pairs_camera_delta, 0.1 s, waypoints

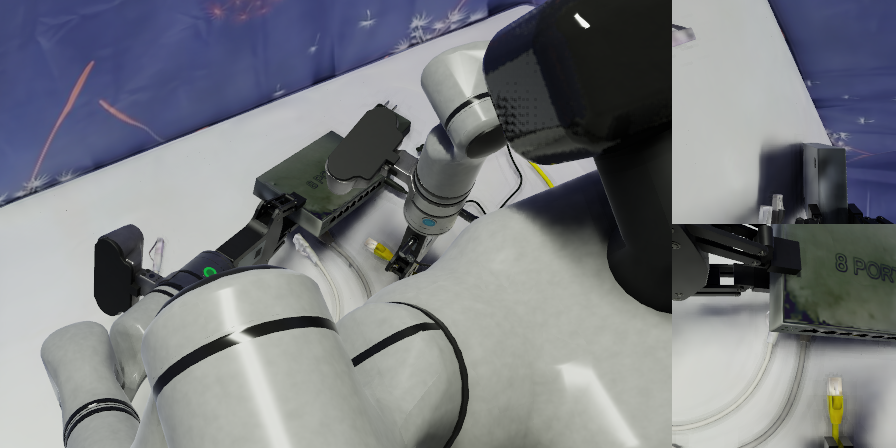R 85 51 994, -9 45 89, 60 -69 41, 4. L -52 -12 959, 49 -45 75, 25 -75 -61, 26. Camera 896, 0 -51 -86

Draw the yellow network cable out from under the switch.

R: position x=+32 y=+10 z=-6 rotation rx=+0.4 ry=+0.4 rz=-0.4 grip=-4 | L: position x=+1 y=+0 z=+0 rotation rx=+0.0 ry=-0.5 rz=-0.3 grip=-15
